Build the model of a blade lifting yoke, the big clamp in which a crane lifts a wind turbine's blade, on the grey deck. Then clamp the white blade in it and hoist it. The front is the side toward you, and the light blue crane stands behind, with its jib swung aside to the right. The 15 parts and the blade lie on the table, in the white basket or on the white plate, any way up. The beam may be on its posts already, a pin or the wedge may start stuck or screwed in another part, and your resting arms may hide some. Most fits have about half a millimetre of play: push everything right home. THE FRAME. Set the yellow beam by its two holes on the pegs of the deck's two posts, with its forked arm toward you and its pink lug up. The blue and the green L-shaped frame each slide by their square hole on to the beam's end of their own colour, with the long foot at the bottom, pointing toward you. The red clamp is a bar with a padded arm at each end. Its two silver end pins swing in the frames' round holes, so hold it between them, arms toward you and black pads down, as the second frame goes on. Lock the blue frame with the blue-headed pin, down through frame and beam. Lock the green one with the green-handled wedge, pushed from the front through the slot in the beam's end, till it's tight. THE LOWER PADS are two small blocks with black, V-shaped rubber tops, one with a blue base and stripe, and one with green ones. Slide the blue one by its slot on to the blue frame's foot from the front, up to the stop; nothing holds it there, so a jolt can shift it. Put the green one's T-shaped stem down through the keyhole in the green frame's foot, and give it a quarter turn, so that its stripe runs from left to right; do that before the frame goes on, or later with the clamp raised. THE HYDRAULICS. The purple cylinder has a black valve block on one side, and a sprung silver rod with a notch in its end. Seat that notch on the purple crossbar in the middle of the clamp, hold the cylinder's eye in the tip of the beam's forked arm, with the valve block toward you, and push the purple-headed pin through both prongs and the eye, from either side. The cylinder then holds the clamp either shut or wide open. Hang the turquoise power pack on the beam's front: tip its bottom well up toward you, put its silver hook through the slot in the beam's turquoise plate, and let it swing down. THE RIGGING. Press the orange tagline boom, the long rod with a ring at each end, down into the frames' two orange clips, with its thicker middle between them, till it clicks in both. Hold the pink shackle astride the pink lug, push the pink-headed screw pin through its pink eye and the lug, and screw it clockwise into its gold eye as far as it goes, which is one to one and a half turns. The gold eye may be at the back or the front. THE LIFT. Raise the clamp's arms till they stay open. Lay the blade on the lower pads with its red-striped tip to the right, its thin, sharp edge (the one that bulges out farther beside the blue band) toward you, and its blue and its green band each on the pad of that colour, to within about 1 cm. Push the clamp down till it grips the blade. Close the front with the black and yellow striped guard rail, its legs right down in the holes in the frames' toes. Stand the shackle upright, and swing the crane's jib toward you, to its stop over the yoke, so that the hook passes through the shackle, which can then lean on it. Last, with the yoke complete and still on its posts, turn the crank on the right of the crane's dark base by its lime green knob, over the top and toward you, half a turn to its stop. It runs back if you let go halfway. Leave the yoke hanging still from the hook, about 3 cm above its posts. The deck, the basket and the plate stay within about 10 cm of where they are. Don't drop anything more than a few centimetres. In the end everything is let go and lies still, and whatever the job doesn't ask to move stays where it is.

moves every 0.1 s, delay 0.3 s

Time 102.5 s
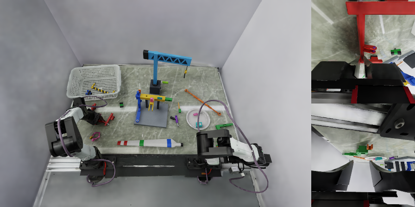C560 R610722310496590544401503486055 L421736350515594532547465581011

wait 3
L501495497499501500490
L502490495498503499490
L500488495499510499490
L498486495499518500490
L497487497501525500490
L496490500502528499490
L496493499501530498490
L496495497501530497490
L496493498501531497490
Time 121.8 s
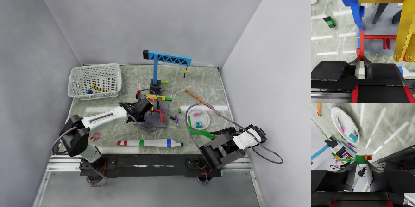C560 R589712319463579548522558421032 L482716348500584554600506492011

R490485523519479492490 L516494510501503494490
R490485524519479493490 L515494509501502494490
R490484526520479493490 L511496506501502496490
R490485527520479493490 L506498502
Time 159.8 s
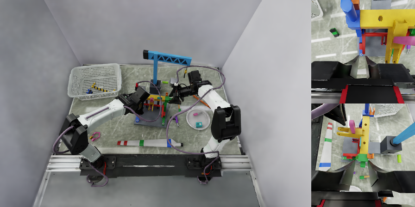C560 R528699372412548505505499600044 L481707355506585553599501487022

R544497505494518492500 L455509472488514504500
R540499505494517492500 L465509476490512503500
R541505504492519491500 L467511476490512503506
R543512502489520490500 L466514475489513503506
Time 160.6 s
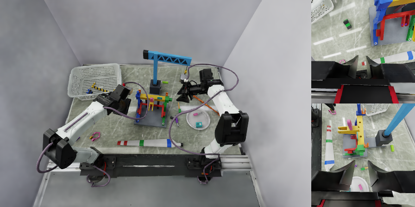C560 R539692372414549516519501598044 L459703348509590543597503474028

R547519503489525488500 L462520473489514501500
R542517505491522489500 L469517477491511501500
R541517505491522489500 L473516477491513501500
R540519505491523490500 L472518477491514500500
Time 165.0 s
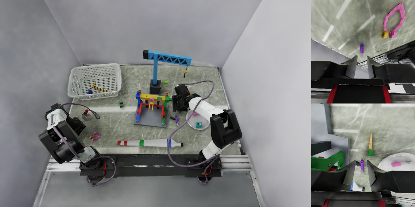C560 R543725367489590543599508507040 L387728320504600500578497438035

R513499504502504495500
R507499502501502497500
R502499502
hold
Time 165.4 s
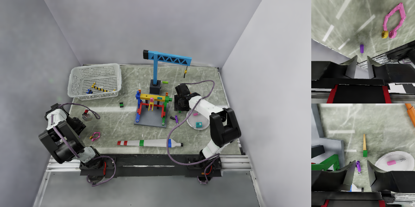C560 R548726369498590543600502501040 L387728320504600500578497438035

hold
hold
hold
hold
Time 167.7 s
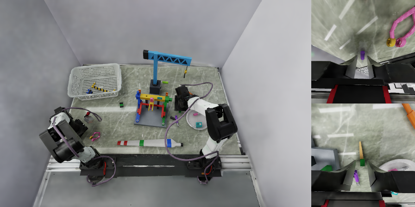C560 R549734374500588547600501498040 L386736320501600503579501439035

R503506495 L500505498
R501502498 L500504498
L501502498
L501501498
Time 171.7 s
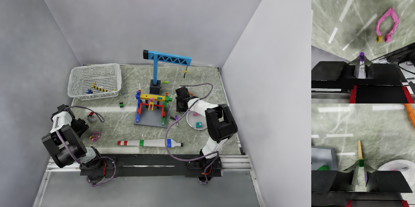C560 R550735373500588548600500500017 L392729321501600502570501429013

L547494493497506499490
L547494494498505499490
L533495493
L531496494498500500490
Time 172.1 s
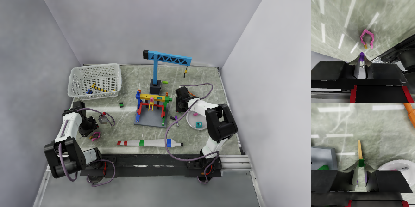C560 R550735373500588548600500500017 L407726323501600503555502416013

L534497496498501500490
L542496498499505500490
L533496498499503500490
L532496501499502500490
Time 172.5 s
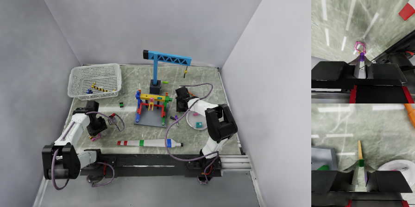C560 R550735373500588548600500500017 L421725323502600503547502412013

L534494504500502499490
L542493507501505499490
L536492508502504499490
L537492509503503498490
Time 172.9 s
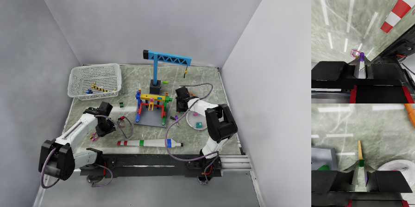C560 R550736373500588548600500500017 L431725322501600500539499408013

L540493510503503498490
L548493512504506498490
L540494511504505497490
L540494511504504497490
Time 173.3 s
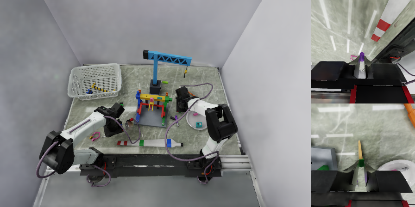C560 R550736373500588548600500500017 L442725322500600498531498405013

L541494511503505497490
L549494512503507497490
L541495510503506497490
L540495509503506497490
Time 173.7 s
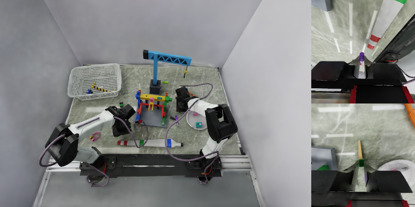C560 R550736373500588548600500500017 L453725322500600498523498403013

L542495509502506497490
L550495509502509497490
L540496508502507497490
L539497507502507497490
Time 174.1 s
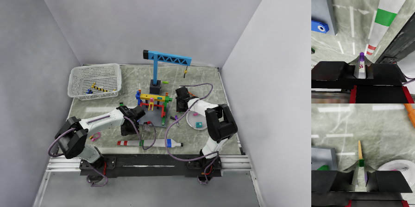C560 R550736373500588548600500500017 L464725324500600499514499401013

L541497507501508498490
L550497508501511498490
L540497506501509498490
L536497505501510498490
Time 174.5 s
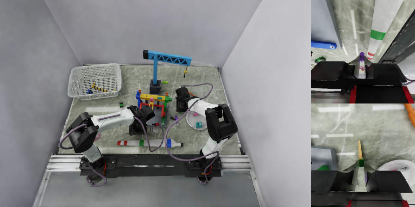C560 R550736373500588548600500500017 L476726325500600499505499400013

L537498505501511498490
L544498506501513498490
L546502505500517499490
L541503504500517499490
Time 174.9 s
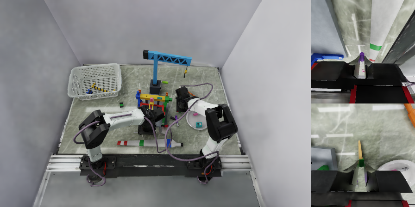C560 R550736373500588548600500500017 L488727326501600499496499400013

L532501504500515499490
L525503503500516499490
L520504502500517499490
L518505502500517499490
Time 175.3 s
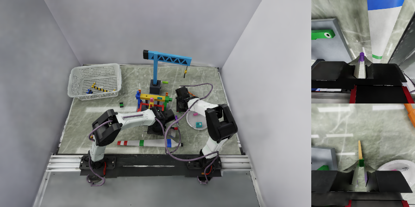C560 R550736373500588548600500500017 L502730328502600500483501402013

L514502502500513499490
L511502502500509499490
L510502503500506498490
L509503503500504497490
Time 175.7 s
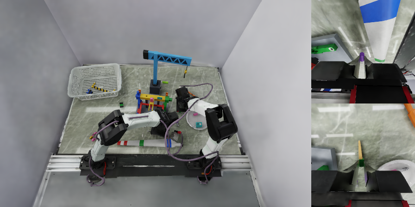C560 R550736373500588548600500500017 L506733328501600499470500405013

L510504503500503497490
L509505502500503497490
L507507501500502498490
L505508500
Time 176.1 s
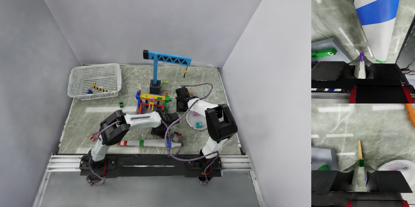C560 R550736373500588548600500500017 L507735328500600499466499406013

L504507500
L502505499
L503503499
L502502499
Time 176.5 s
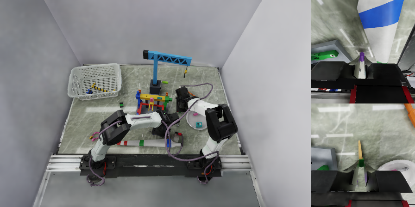C560 R550736373500588548600500500017 L508736328502600500466500406013

L503502499
L502502499
L502502499
L502502499
L501501499
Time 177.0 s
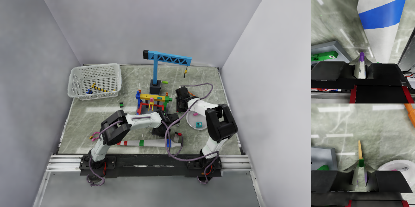C560 R550736373500588548600500500017 L508737328502600500466500406013

hold
hold
hold
L500500499500500500514
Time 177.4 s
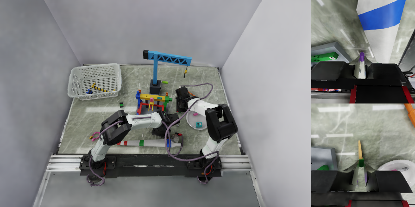C560 R550736373500588548600500500017 L509737328502600500464501407013

L500500500500500500512
L500500501500500500511
L499500501
L497493499500500501500
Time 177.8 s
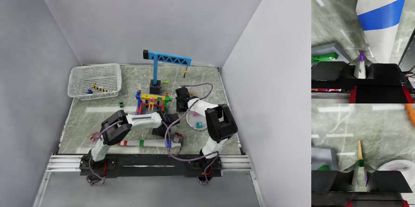C560 R550736373500588548600500500017 L509737328502600499464500407018

L494486498499500503500
L497475499500499501500
R500499502 L501464501500498498500
R500499502 L508462504502494490500
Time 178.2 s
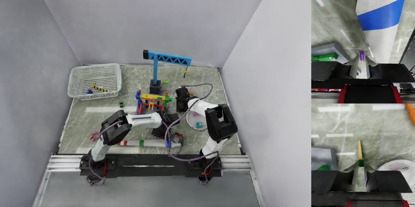C560 R550736373500588548600500500016 L509737328502600499464500407024

L511463507504491484500
R501495498499500500490 L509463507505487478500
R502490495498500499490 L506465506505484475500
R504479490497501499490 L503468507505482474500
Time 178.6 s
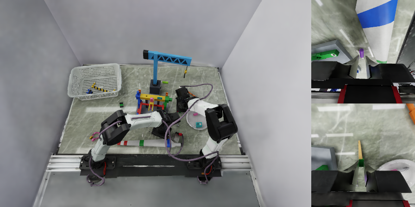C560 R550736372500588547600500500016 L509733328502600499464500407024

R505468485497502499490 L503469510505481472500
R503461478499503499490 L502471510505481472500
R499454478504504501490 L502471510505482473500
R496458487507504502490 L506474511505485477500
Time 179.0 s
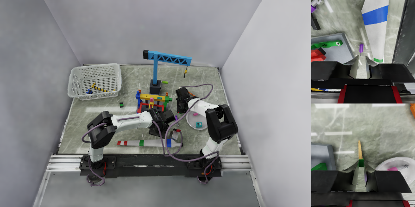C560 R552736369502590543600498500016 L508726327520598503475508404024

R494463483507505501490 L506475511505486478500
R495470477504506499490 L504476511504486478500
R496475475503506498490 L500478510503486479500
R492471475505506498490 L500475510504486479500
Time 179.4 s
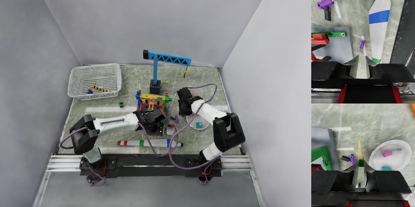C560 R552726360502592540600498499016 L505721327537592510490515402024

R489469475506507499490 L501474511505486478500
R486468474506507499490 L500475510504487479500
R480466478506507500490 L497475510504486478500
R475463485507507500490 L497474511504486478500
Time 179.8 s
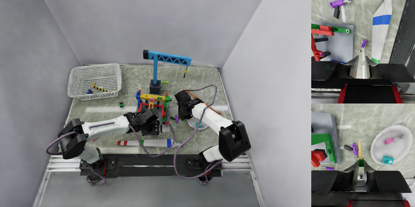C560 R549719348505593538600496497016 L502718327550585517503518402024

R470460492509507501490 L497475510504486478500
R464460504509507503490 L496473511505485477500
R462464512508507503490 L494473511505484475500
R470473517507506502490 L496475511505486478500
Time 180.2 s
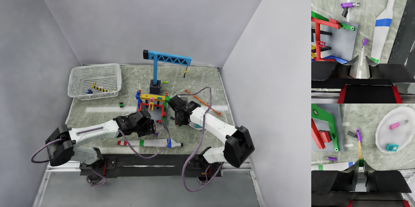C560 R543714338507593536600494498016 L498716327558578523514518403024

R474478527507506501490 L494473512505485477500
R479481534507505501490 L492472513505484476500
R482481542508505502490 L486473512506482475500
R486484544508504503490 L484471512506481474500
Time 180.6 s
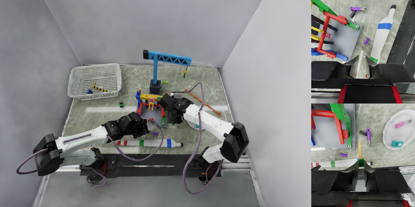C560 R533707338506593537600495495016 L494712326568566532528517406024

R494485536508503503490 L492472513506485479500
R496485531508502503490 L492473514505485479500
R494485526509500503490 L492475515505485480500
R493485524509500503490 L490479513504485481500
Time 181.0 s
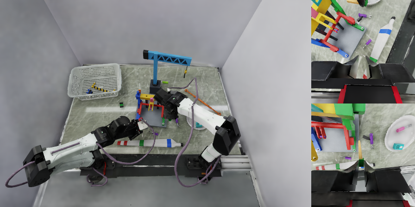C560 R529706345509593536599494492016 L488710325574554541540513409024

R493486523508500503490 L491476512505486482500
R492486522508500503490 L493475513505487482500
R492486521509500503490 L493477513504487484500
R492486520509500503490 L493480512504488486500
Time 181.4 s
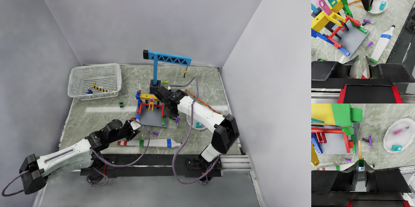C560 R530706347509593536599493491016 L485707326576544548549509414024

R493486520509501503490 L493479511504488486500
R493487519508501503490 L493480510504488485500
R496491515506501502490 L494481509504490486500
R499496508504501501490 L496481509503491487500
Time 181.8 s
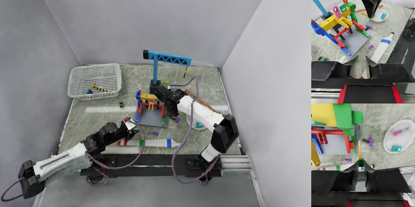C560 R529705348509593537599494492016 L483704326577534554556505417024

R500500503 L498482509503492489500
L499483509503493491500
R501501499 L499484509503494492500
R501502498 L500484508503495493500
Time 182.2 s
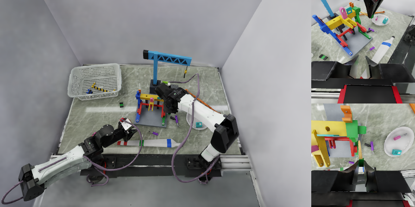C560 R528702352507590543600497490016 L481704327576529559561502420024

R501502497 L501484508503496493500
R501502497 L501486507503496494500
R501502498 L500489505502497495500
R501502498 L500493503501498497500
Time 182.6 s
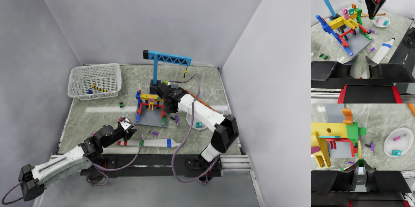C560 R528702353507590543599497490016 L481703327575527561563501422024

R501502498 L499497501
R501502498 L500500500
R501502498
R500501498
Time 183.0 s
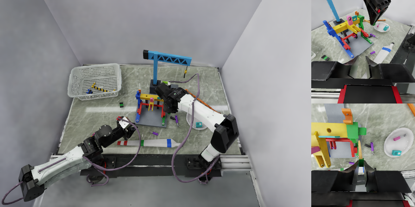C560 R528702353507590543599497490016 L481699329574521563565499424024

hold
hold
hold
R499499501500500501490
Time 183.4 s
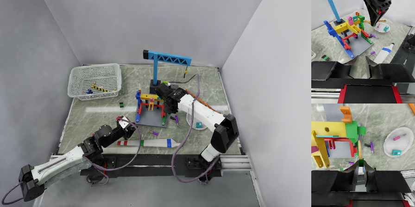C560 R528703352507590543599497490016 L481699329574521564565499424024

R498499502501500503490
R499499504502500505490
R499500506503500506490
R499497506503500507490
R497494505503500507490
R496492503503499506490
R496493502502498505490
R497494501501498504490
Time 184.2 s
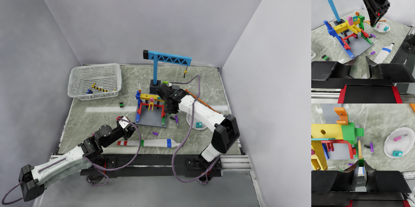C560 R529704354506590544599499488016 L481699329574521564565499424024

R497495500500498503490
R498495500500499503490
R498497500
R498498500
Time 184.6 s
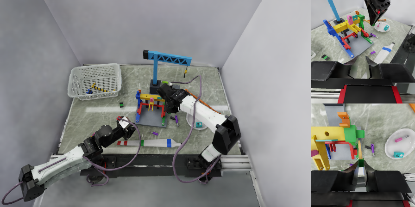C560 R529704354504589546599502489016 L481700329574522564565499424024

hold
hold
hold
hold
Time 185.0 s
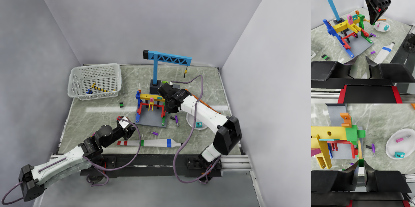C560 R528703354501589545599504489016 L481700329574522564565499424024

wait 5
R500499501
R500499502
R500499503
R500499503
R500499505
R500499506
R501499508
R500499508
R499499509
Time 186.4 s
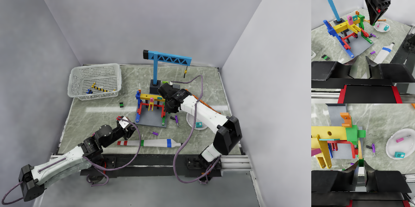C560 R528703354501589545599504490016 L481699329574522564565499424024

R497499509
R497499508
R497501507
R497502505
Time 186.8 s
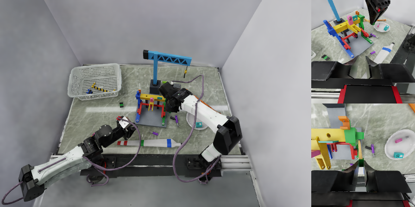C560 R529703355502589546599504489016 L481699329574522564565499424024

R497502505
R497502505
R498502504
R499501503
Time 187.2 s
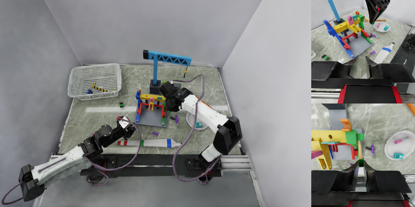C560 R529702356501589546599504489016 L481699329574522564565499424024

hold
hold
hold
R499499502502501500490
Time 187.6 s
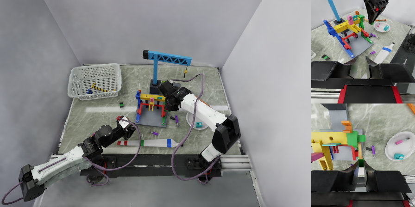C560 R528703357501589546599504489016 L481699329574522564565499424024

R499498505503501501490
R499497507504501501490
R499496510505501501490
R498496512505501501490
R499496515505501501490
R499496516505501501490
R499495516504501501490
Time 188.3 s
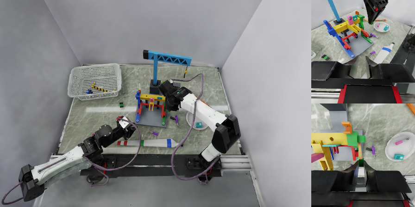C560 R528703357501589546599504489016 L481699329574522564565499424024

R499495515504501500490
R499495512503501500490
R499495512503500501490
R499495512503500501490
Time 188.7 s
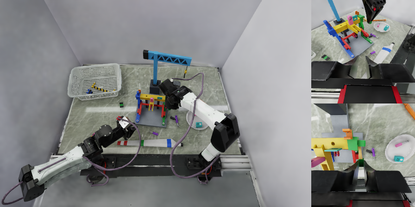C560 R529703360501588547599505489016 L481699329574522564565499424024

R499495511503500501490
R499495512503500501490
R499495512503500501490
R499495511503500501490
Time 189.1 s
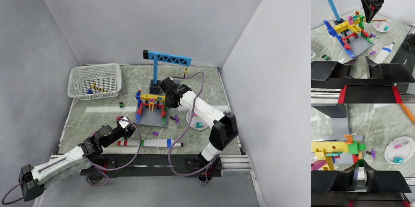C560 R529703363502588547599504489016 L481699329574522564565499424024

R499495512503501501490
R499495512503501501490
R499495511503501501490
R499495514504501501490
